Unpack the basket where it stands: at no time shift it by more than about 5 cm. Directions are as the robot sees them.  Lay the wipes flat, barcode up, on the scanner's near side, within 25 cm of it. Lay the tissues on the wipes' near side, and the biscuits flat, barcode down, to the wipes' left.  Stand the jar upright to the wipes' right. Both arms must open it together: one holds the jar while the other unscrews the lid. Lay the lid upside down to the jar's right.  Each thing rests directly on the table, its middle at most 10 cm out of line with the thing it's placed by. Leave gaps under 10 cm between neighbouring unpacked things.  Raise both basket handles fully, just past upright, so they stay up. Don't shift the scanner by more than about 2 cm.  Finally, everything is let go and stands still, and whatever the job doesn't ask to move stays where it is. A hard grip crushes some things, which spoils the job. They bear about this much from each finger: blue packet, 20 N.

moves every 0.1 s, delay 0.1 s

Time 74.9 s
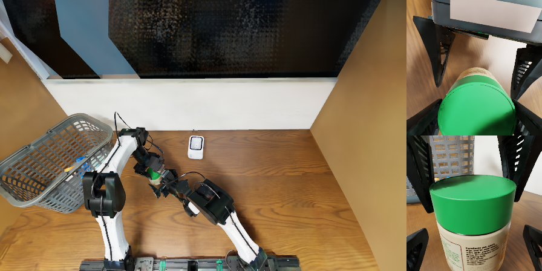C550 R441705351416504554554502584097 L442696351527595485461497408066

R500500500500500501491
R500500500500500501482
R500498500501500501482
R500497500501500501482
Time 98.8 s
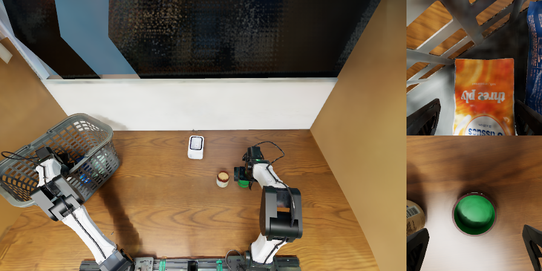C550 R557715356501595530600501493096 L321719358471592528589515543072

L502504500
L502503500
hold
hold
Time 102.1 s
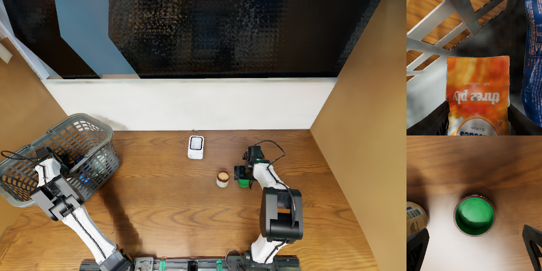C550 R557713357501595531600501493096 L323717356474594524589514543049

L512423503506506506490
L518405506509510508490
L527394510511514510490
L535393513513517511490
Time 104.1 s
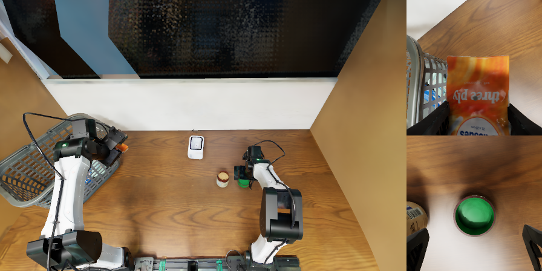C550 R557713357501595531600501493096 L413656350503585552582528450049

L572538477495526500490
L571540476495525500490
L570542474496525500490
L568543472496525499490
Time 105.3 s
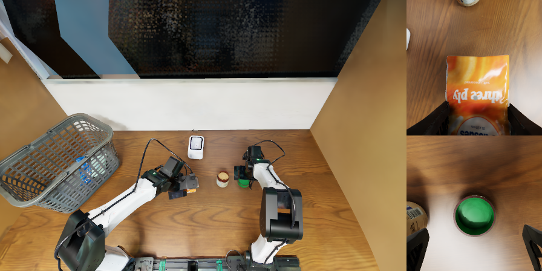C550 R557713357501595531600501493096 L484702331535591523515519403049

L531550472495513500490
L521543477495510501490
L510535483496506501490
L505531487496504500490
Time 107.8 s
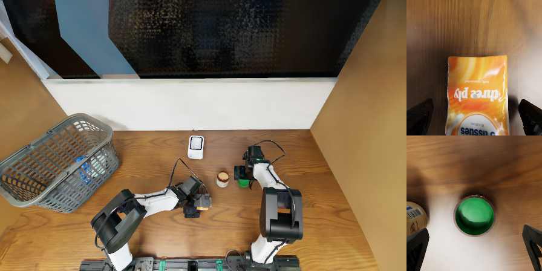C550 R557713357501595531600501493096 L495726324538592514502515401090

L499500500500500500505
hold
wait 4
L498485500
L496471499
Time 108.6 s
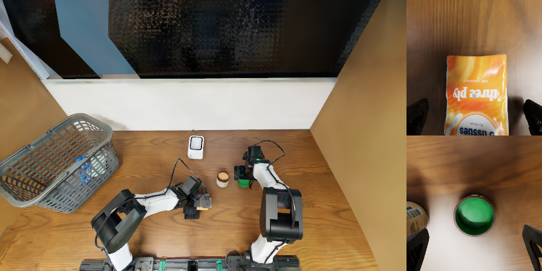C550 R557713357501595531600501493096 L494727323536592513502514401097

L491453505501498499500
L492436516505495495500
L481427530507489492500
L469426536506484492500
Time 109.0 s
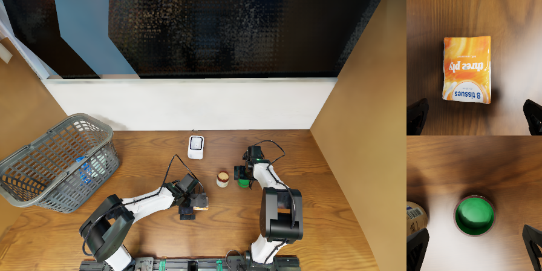C550 R557713357501595531600501493096 L489718321533594510505509401097

L458428539505480492500
L454430539506479491500
L450432538506477491500
L447433536506476491500
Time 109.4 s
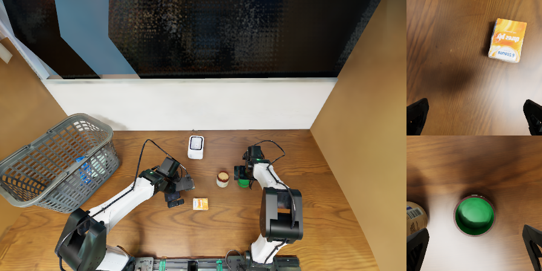C550 R557713357501595531600501493096 L470697332533592520531509405097

L445434535507476491500
L443435534508476491500
L441437532508475492500
L440438530508475492500
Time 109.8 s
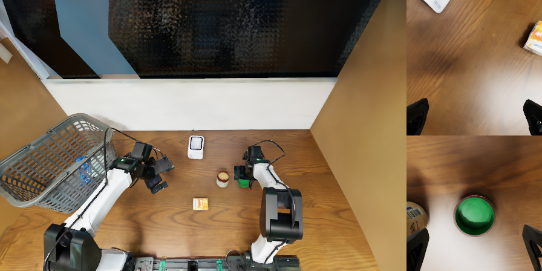C550 R557713357501595531600501493096 L452683341532590530554509417097

L437441528509475492500
L436444527508475492500
L434451525506475492500
L433455525506475492500
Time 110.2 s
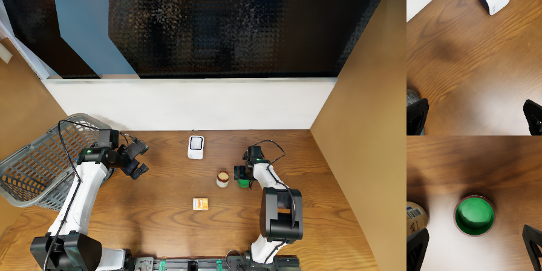C550 R557713357501595531600501493096 L429666349527585545577509437097

L430459524506475492500
L429461522507474491500
L427467521506474491500
L425471519506474490500
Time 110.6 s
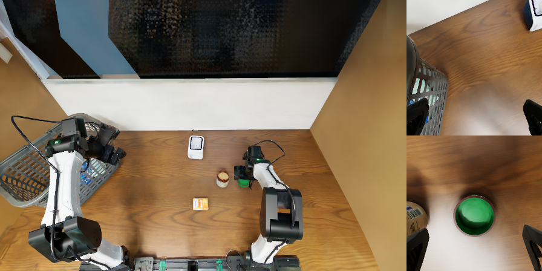C550 R557713357501595531600501493096 L404655356517581557593506463097

L424480518505474490500
L422486516504474490500
L423498514502475490500
L423508513501475491500
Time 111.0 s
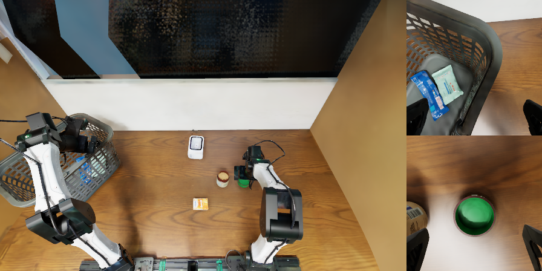C550 R557713357501595531600501493096 L377651361507577563600498492097

L428523509498476491500
L432534506495477491500
L441547499490480493500
L447556495487481494500
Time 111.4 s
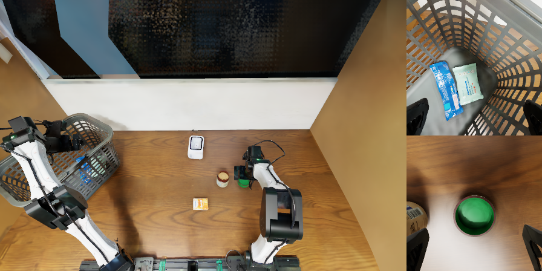C550 R557713357501595531600501493096 L354662365500579561598487516097

L459564488482484496500
L467567484479486497500
L476562481479490498500
L479557480480492500500
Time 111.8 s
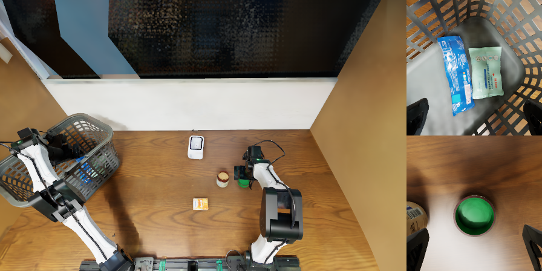C550 R557713357501595531600501493096 L344685362502590544593483532097

L483543481484493501500
L485533483486494502500
L489520485490495502500
L490512489493497502500
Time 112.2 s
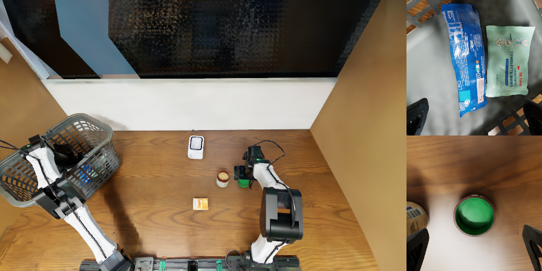C550 R557713357501595531600501493096 L342701358502596528591486539097

L492504492496497502500
L492502494497498502500
L493501494498498502500
L492501495498498502500
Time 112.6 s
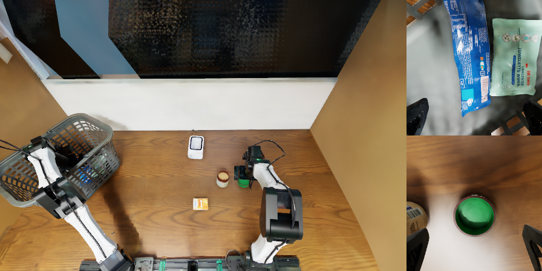C550 R557713357501595531600501493096 L341701358502596527591487540097

L494500495
L495500497
L496499499
L498498500
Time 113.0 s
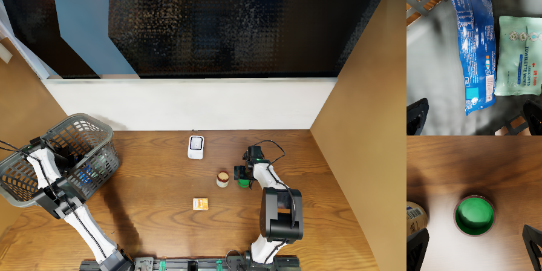C550 R557713357501595531600501493096 L340702357501597525590489541097

hold
hold
hold
hold
L502515503497499502474
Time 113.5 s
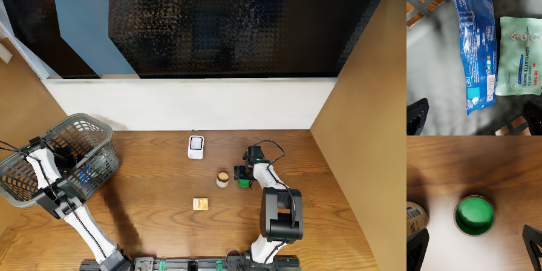C550 R557713357501595531600501493096 L340701356500597525590489541097

L503531506494498504474
L505540505492498504487
L510539504491498503500
L510533505493500502500
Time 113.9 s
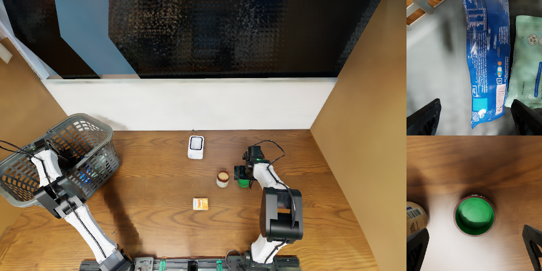C550 R557713357501595531600501493096 L338709357495598521589494544071

L509529503495500500500
L507527501497500500500
L506525501
L508523501
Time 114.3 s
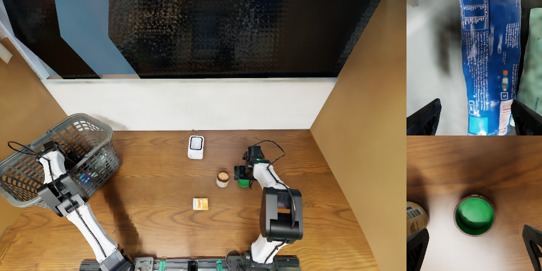C550 R557713357501595531600501493096 L338717358494598518589497546071

L508522502
L508519501498502499500
L509517500497501499500
L509515500497501498500
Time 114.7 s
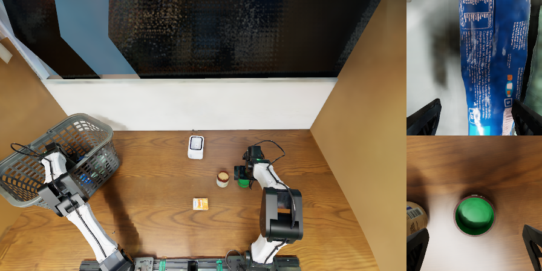C550 R557713357501595531600501493096 L338719359493598519589498546071

L509515500497501498500
L509515501497502499500
L509515501497502499500
L509515500497501499500
L508514499497501498500
L508513499497501498500
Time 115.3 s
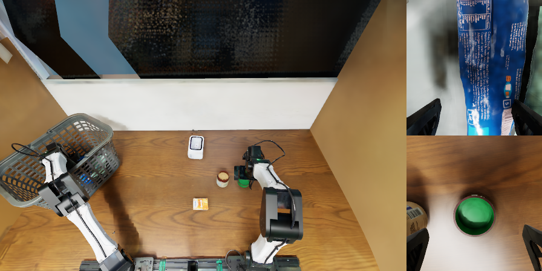C550 R557713357501595531600501493096 L338719359493598519589498546071

L508512499497501498500
L508512499497501498500
L508512499497501498500
L508512499497501498500
L508512499497501498500
L508512499497501498500
L507512498497501498500
L506512498497501498500
L505511497498501498500
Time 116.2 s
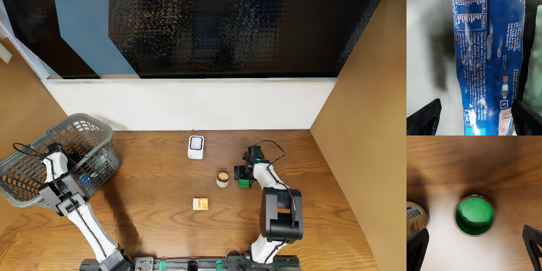C550 R557713357501595531600501493096 L339720359493598519589498545071

L504510497
L502507497
L498497499
L498498499
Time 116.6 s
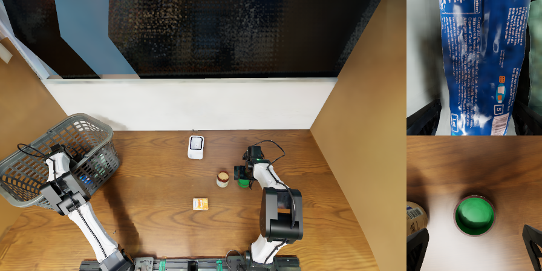C550 R557713357501595531600501493096 L341723359495599516589497545071

L498498499
L498498499
L498498499
L498498499
L498498499
L498498499
L498498499
L498498499
L498498499500500501495
L498498499500500501495
L497498499500500501495
L496498498500500501495
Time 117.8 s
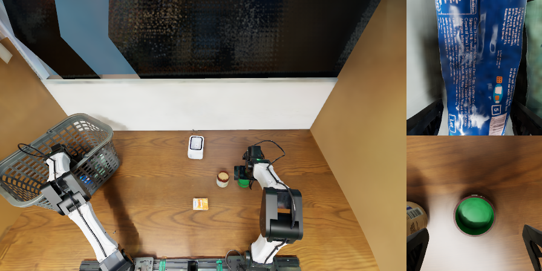C550 R557713357501595531600501493096 L341723359495599517589497545066

L496498498500500501495
L495498498500500501495
L495498497500499501495
L495498498500500501495
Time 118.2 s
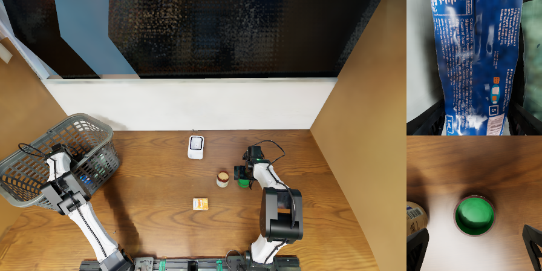C550 R557713357501595531600501493096 L342723360496598517590496544059

L496498498500500501495
L496498499500500502495
L496498498500500502495
L496498498500500502495
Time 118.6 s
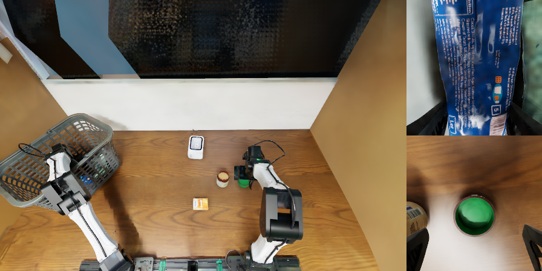C550 R557713357501595531600501493096 L342723360496598517590496544055

L496498498500500501495
L496498498500500501507
L496497498
L496498498
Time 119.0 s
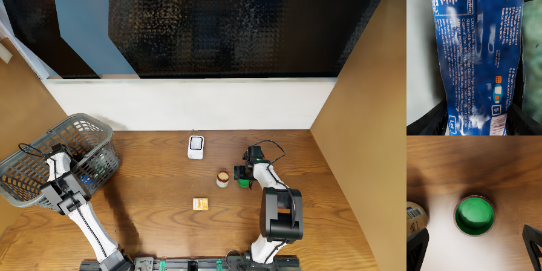C550 R557713357501595531600501493096 L342723360496598517590496544054

L496498498
L496498498
L496498498
L496498498
L496498498
L496498498
L496498498
L496498498
L496498498
L496498498
L496498498
R500500500500500500495 L496494498
R500500500500500500495 L496491498
R500500500500500500494 L496487498
R500500500500500500494 L496482499
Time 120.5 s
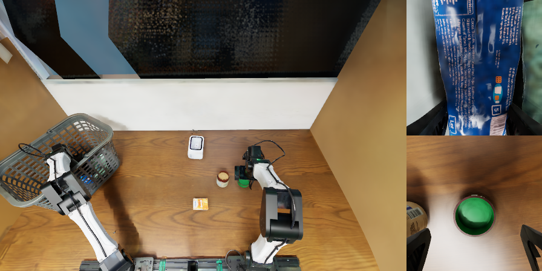C550 R557713357501595531600501493091 L342723360496598517590496544054

R500500500500500500495 L496470499
L496457501502500502500
L500437507509501501500
L503420514515501501500
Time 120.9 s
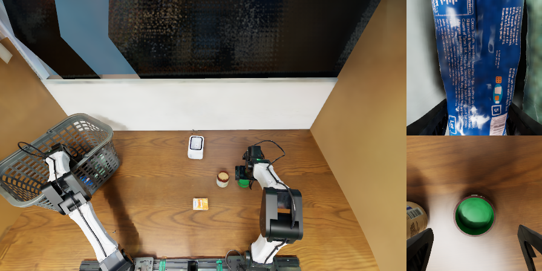C550 R557713357501595531600501493086 L343720356499599510589497545054

L510404520524501498500
L514388526533500497500
L518374531540498495500
L520362532545496494500
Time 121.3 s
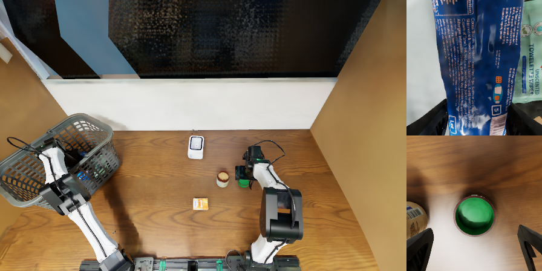C550 R557713357501595531600501493086 L346704360504597524589486544054

L524360534547494491500
L528362533547493489500
R502490505502503507500 L540369530544493484500
R503480509503507515500 L552373524541494480500
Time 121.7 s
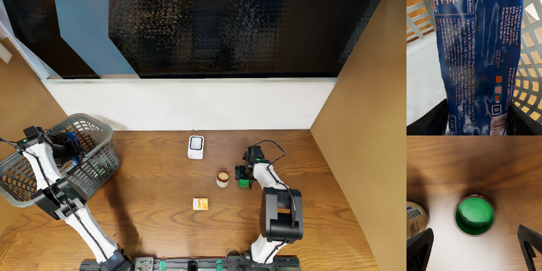C550 R557713357501595531600501493086 L349680369506584554584467543054

R488466516505509526500 L571386515534498475500
R470457522507510534500 L587399508528502470500
R445454523506508541500 L601419504522506467500
R430452521504507546500 L606433499518509465500
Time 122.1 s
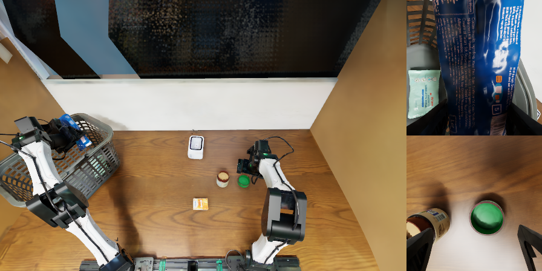C550 R554704361483592535596524485086 L363658376515563576572440535054

R421452518500505547500 L607446492512511464500
R412451516497501548500 L607452487509512464500
R411450515494499547500 L605457483506514465500
R413452515491497546500 L604461479504515466500
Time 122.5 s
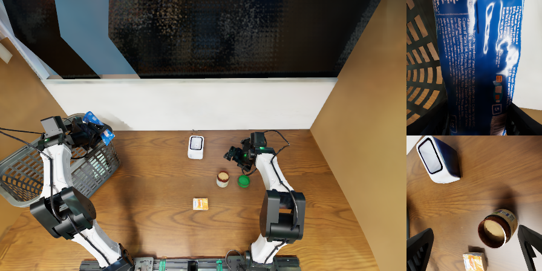C550 R532689367448576539577562482086 L392654379538548579551418526054

R415453512487495545500 L605465475502517466500
R417452509485492544500 L602468472500517466500
R421451506482489541500 L598468468497518467500
R424451503480486539500 L595469465495520467500
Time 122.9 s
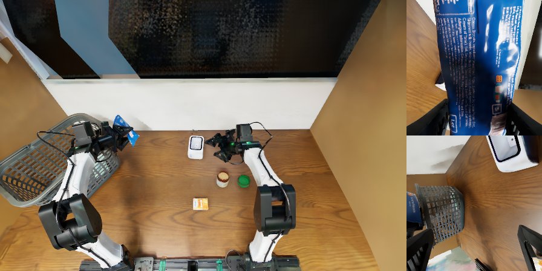C550 R502671374416545531541589482086 L426656378562531572524405520054

R434456501479485533500 L592471463494521469500
R442462497477484528500 L588474460491522471500
R458473496479486520500 L577474459490521474500
R469482496481488514500 L567473461491519477500
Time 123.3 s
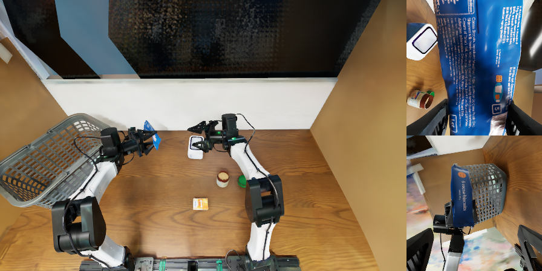C550 R484657377404521517517596478086 L450658374578516560503402522054

R482493496486492508500 L550472465492516482500
R490500497490495504500 L539473470493514486500
R494503498494496502500 L523473476497510491500
R495504500497497501500 L513474481500508495500
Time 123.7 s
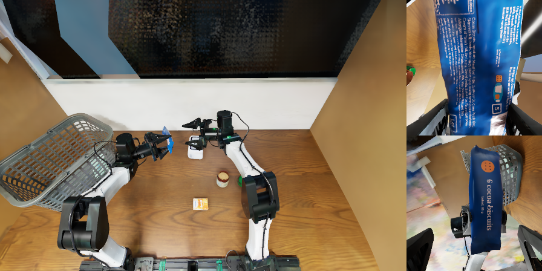C550 R479653375401514509511594467086 L466658369586507550490405530054

R495505500498497501500 L507476484502507497500
R496505500498498501500 L507474485504506498500
R496505500 L507474485505506498500
R498502500 L506474485505506498500
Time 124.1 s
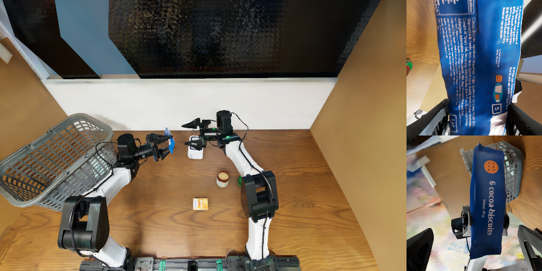C550 R478653376401514507510593465086 L467658368587506548487407535054

R499502500 L506475486506506499500
L504477489506504499500
L503483493505503500500
L501490498503501500500
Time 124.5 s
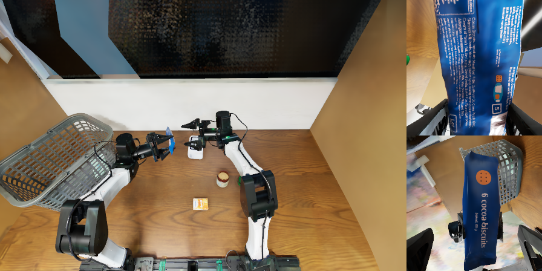C550 R477654375401513506510593465086 L468654365589504545488406532054

L500494501
L500495502
L499496502
L499497502
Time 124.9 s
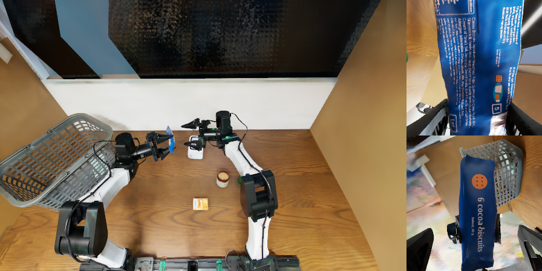C550 R477654375401513506510593465086 L468652364590503544488406531054

L499499501
hold
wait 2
R490502498500499500500
R480504496
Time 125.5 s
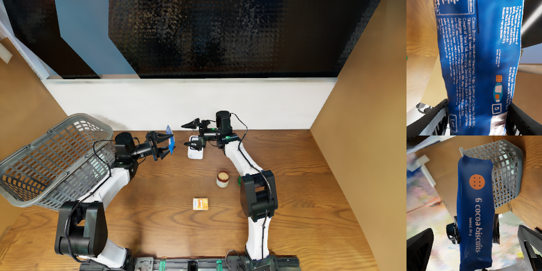C550 R477654375401513506510593466086 L468652365590503544488406531054

R472505496
R472507499
R476508503497502499500
R479506505498504499500
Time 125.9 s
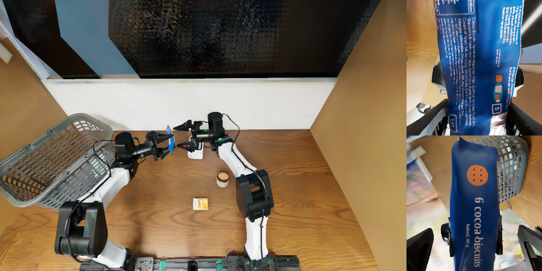C550 R467655372401513502511594466086 L468652365590503544488405530054

R481502507499504499500
R482498507500505499500
R489498507500504499500
R495499507500504499500
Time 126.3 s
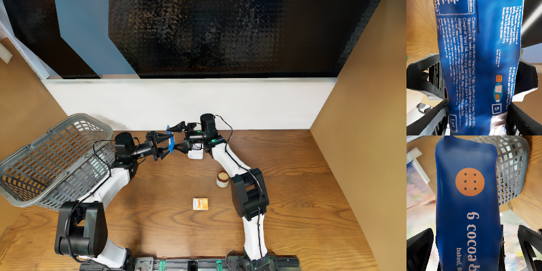C550 R461656372401513503512593465086 L468652365590503544488405530054

R500498507500504500500
R501499506500503500500
R501499505500503500500
R501500505
